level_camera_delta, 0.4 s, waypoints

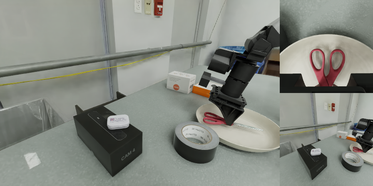R 309 282 388, -20 98 9, 47 2 88, 24. Camera 317, 0 42 91, 100 0 0

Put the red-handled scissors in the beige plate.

R501507502502501500476
